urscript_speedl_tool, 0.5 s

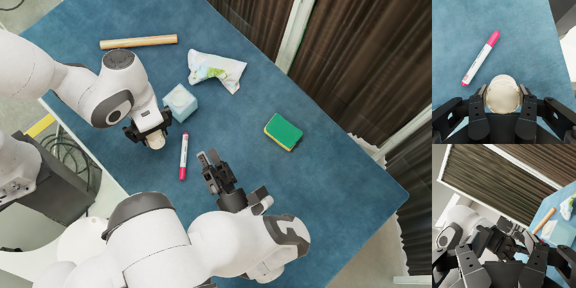R -15 1158 312, -47 -16 87, 34 87 35, 66. L -164 1277 397, 13 96 -24, -88 0 -48, 44. Camera 1364, 0 96 28, 100 0 0

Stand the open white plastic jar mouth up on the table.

speedl(in_tool([0.000, 0.000, 0.000, 0.00, 0.00, 0.00]), a=5) # right
rq_move(58) # right
speedl(in_tool([-0.021, 0.006, 0.078, 0.01, -0.48, 0.01]), a=5) # left
rq_move(241) # left
